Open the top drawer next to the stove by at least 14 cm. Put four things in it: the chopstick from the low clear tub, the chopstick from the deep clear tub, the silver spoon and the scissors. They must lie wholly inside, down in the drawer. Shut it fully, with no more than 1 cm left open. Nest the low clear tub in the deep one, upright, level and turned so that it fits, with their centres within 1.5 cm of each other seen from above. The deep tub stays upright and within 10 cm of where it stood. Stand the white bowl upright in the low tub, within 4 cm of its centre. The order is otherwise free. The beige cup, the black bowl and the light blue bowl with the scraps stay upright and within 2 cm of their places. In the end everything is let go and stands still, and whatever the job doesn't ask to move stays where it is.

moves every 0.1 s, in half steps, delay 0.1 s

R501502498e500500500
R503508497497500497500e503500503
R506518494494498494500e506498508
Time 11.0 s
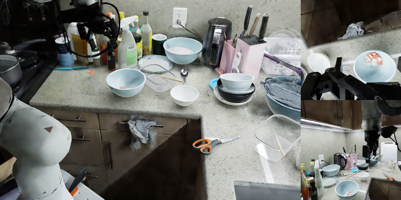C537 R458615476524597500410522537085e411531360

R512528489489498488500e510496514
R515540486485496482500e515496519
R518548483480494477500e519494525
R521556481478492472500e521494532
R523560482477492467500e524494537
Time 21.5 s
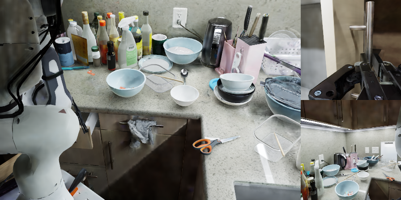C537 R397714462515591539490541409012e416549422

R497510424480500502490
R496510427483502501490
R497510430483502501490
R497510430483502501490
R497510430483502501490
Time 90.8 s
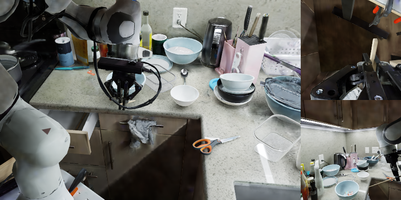C537 R472650436491595470402497518005e421529366

R435508519505502491495
R433510518503502490495
R431512518505502491495
R421516519505500491495
R436512517505500491495
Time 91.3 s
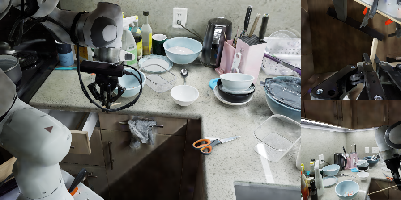C537 R457654438492595469401497517005e418529364

R434514515503500490495
R431516513505502491495
R422520515504502493495
R436516515504502493495e498502487
R434518515505500491495e499500489
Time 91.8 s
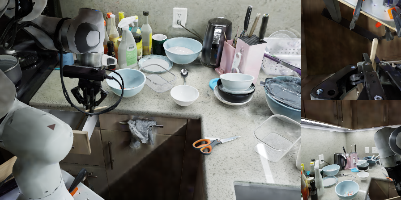C537 R443658438492594468401497515005e416530362

R431522513504500493495
R420526512504502493495
R435522513504502493495
R432526514504502493495
R428530515504500495495
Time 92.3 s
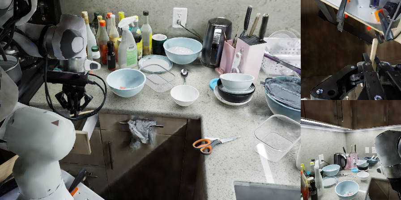C537 R429663437493594467401498514005e417530362

R418536514504500495495
R432532514
R429536519502502494495
R427540525
R417548528503502497495
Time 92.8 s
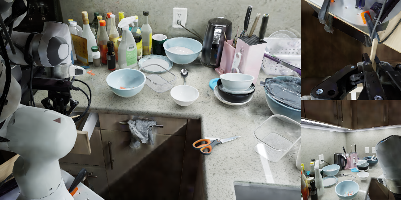C537 R416668436495594467401499512005e416530364

R431540526
R446550546503500497495
R460556565507502498495
R465566583508502496495
R471556577505502497495
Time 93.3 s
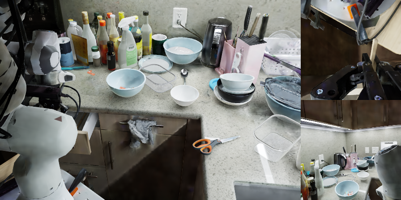C537 R407677439495595469401499512005e417530374

R478560583505500497495
R483562593508500496495
R488566603509500497495
R488556589509502497495
R493554594511502499495
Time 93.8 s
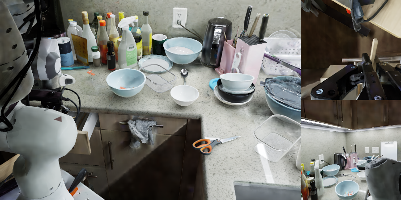C537 R404686450497596473401500512005e420532391

R499552602513502498495
R503552614516502497495
R501544601513504498495
R499546601513504498495
R498550604516502497495
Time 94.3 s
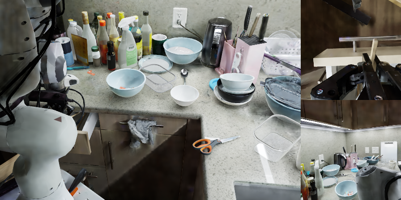C537 R405694463497598479401500513005e424538405

R500554611518502495495
R495548595516502497495
R492562584522502497495
R491576575528502497495
R491584567531502495495
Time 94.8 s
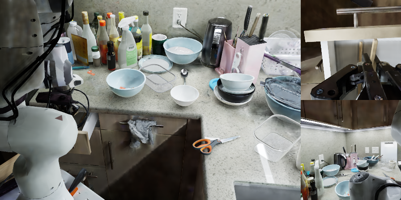C537 R407703476499599489401500514005e425544416

R488572551527502496495
R485566539524502497495
R484556537522502497495
R485550533521500498495
R485544529520500498495
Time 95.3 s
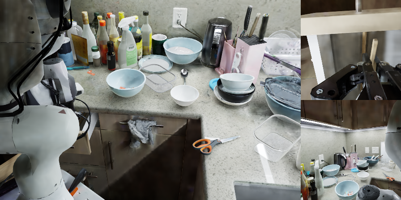C537 R408714481501600504401501516005e419552425

R486538525517500499495
R484532522515500500495
R483528520513500500495
R486526519512500502495
R486526519510500501495
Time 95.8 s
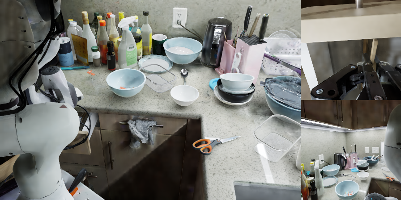C537 R408720482503599512401501516005e411557429

R484526516510500501495
R484520516508500501495
R482516515506500502495
R482512515
R484508516
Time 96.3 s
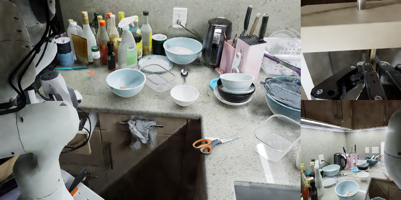C537 R408722483504599515401501516005e407560431

R484508516
R484508516
R485508514
R487508508
R491506503
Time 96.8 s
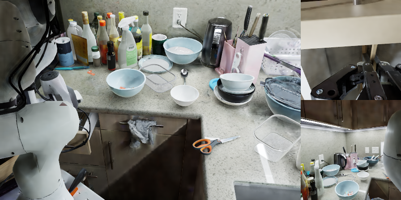C537 R407723484503599516401501517005e407561432

R494502500
hold
hold
hold
hold
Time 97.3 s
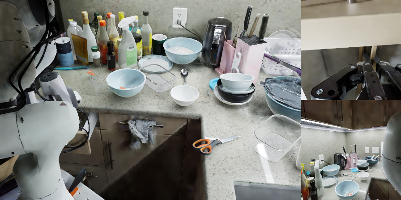C537 R406724485503599517401500516005e406562432

hold
hold
hold
hold
hold
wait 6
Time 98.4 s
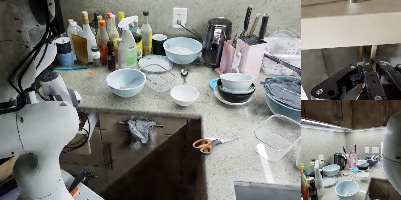C537 R406724485503599517401500516005e406562432

hold
hold
R501500496
R501500496
R501500496500500500514
R501500498500500500514
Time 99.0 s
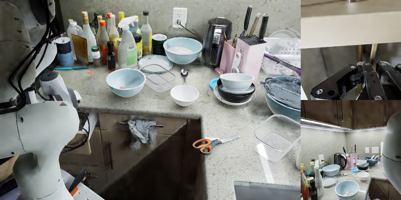C537 R406723485502599517401500516005e406562432

R501498498500500500513
R502498501500500500505
hold
hold
R500452494494498500500
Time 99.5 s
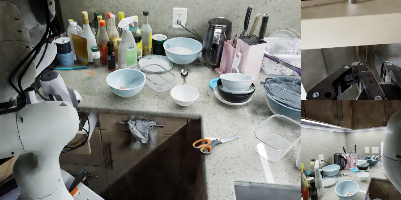C537 R406723485502599517401500516019e408561431

R499406485487498500500
R500362479483496501500
R505330478480496502500
R520318477482496503500
R531322476482500503500
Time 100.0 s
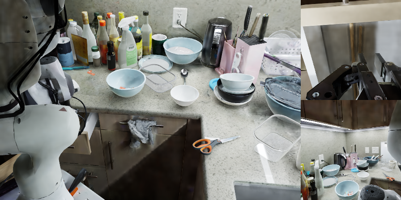C537 R405707484501600508401499516019e418549421

R552342487486506504515
R565362500488512505515
R571398514494516506513
R572426525498518508500
R565448533499518508500
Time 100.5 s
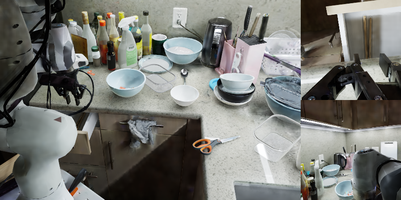C537 R417679484501600502402500522034e425534398

R540470532498512508500
R543474537499514508500
R547472542499514510500
R558466548501516511500
R547472542499514510500
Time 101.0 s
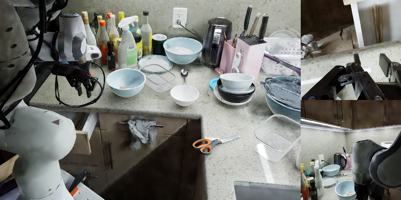C537 R430672488499600503405498531034e426533394

R551472544499514508500
R553472544501514509500
R560470549501516511500
R546478540501514511500
R551480544501514511500
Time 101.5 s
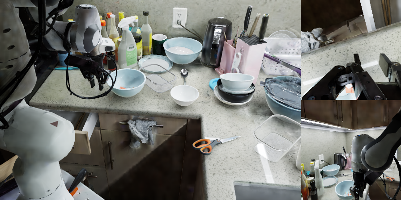C537 R443666494498600504409497540034e429533394

R554484547501514511500
R565482552501516511500
R550490547501512511500
R556494549501512511500
R559498552500514513500
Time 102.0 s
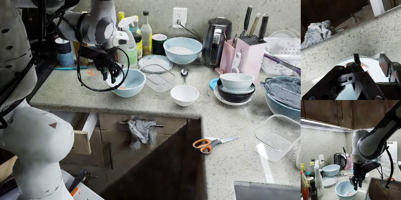C537 R455660498497600506413495549034e431533394

R568496555500516513500
R555500551501512511500
R559502552501512511500
R563504554501512511500
R572502557500514513500
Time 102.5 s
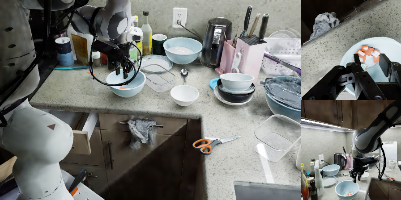C537 R468656502496600507418493556034e435535397

R558506550501512511500
R563508552503512511500
R565510552503512511500
R575508555502514513500e555538551
R559510551501510511500e548536547
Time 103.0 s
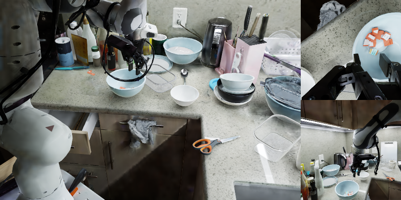C537 R482654506495599509423490563034e440537401

R565512552503512511500
R566516555503512511500
R574514557503514511500
R556516554503510511500
R561518553503512511500
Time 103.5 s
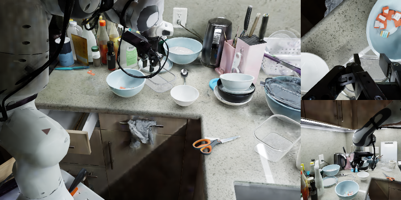C537 R497652510494599510429488569034e446541405

R566520555503512511500
R575522555503514511500
R564522550503512511500
R558524548503512511500
R548524547503510511500
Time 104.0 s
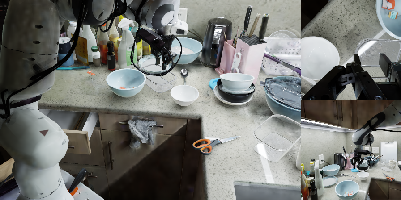C537 R510652513493599512434486574034e453546409

R540524546501510509500
R534524545501508509500
R526524542501508509500
R521524538501508509500
R518524537501508509500
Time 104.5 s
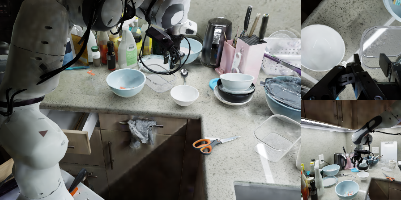C537 R518652516492599513437485577034e457550413

R514524534502506507500
R512524533502506507500
R512524533502506507500
R507522532501506509500
R503522530501506509500
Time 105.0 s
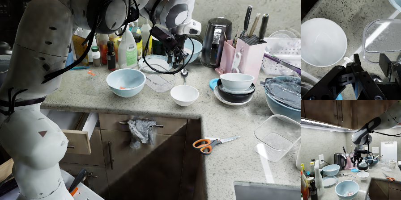C537 R522652517492599513439485578034e459552414

R497524528501504509500
R495524528502504507500
R493524527502504507500
R493524527502504507500
R495522523
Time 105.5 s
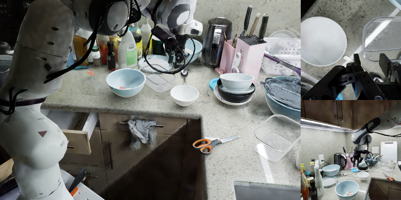C537 R523652518491599514440483578034e460554415

R496516518
R498508512
R498500506
R500494500
R501494496
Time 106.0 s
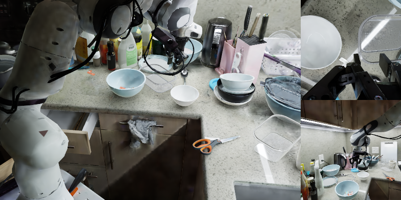C537 R522655521489598514441482579034e461557418

R500496494
R498498493
R497498495
R496498494
R496498494
R496498494
R496498494
R496498494
R496498494
R497498495
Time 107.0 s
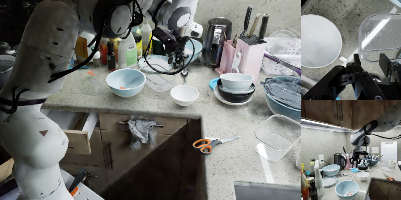C537 R523655521489598514442482579034e461557418

R497498497
hold
hold
hold
hold
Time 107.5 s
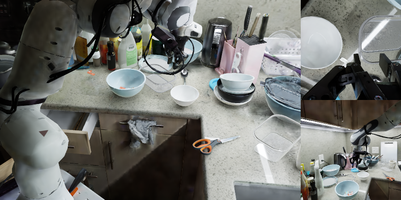C537 R522655520489598514442482579034e461556417

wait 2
R500528506
R497556510
R497580516
R497598522
R501580523
R502576526503498499500
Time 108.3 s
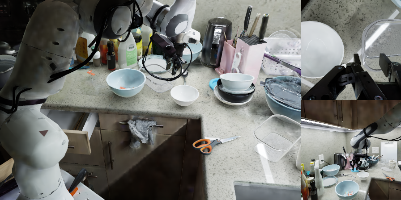C537 R520663520488598513442483579034e461558418

R504566527
R504560527
R505546525
R505544525
R507540525
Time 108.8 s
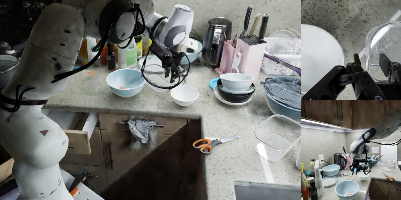C537 R519673521488599512442483580034e463562421

R507538525
R507536525
R507534525
R507534525
R507532525
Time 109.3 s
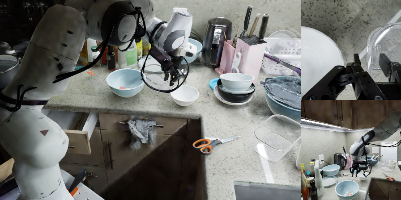C537 R519678521488599512442483580034e463564423

R507532525
R507526525
R509520524
R509516524
R509512524
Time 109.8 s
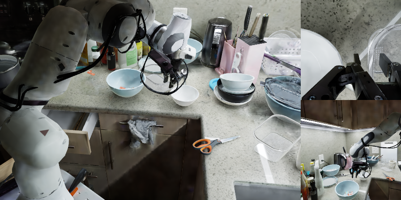C537 R519681521488599512442483580034e464565424

R508512521
R507510517
R505506510
R503502505
hold
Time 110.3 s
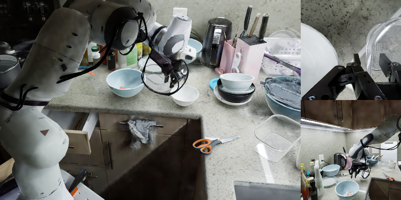C537 R520682524489598514441482579034e465567425

R499496497
R499496496
R497496495
R497498495
R497498495
R497498495
R497498495
R497498495
R497498495
R497498495
R497498495
R497498495
R497498495
R497498495
R497498495
R499496496
R499496497
hold
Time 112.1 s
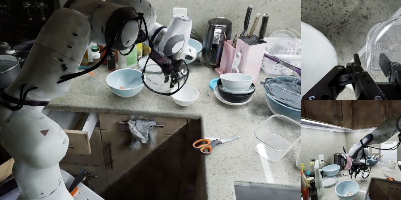C537 R520682525489598514441482579034e465568425

hold
hold
hold
hold
R501502498500500500466
R502500501500500500466
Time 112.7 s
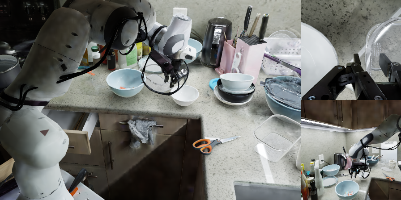C537 R520682524489598514441482579033e465567425

R502500501500500500469
R502500501500500500478
R502500501500500500487
hold
hold
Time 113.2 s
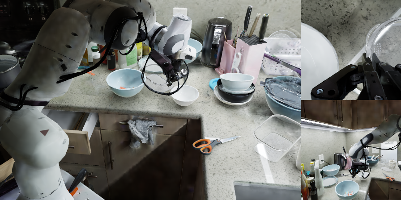C537 R520682524489598514441482579005e464567425

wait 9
R504452499
R511404499
R518360489
R523332480501504498496
R533348441501518498496
R539374410500530500496
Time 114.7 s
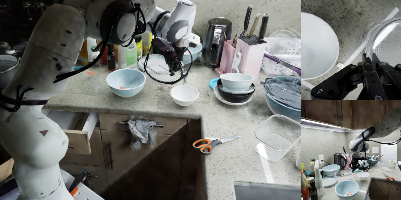C537 R523664523489598515441481579005e463561420

R535428390500536500496
R529468383497538501496
R520494387497538501496
R510502417500532500496
R512502424503532499496
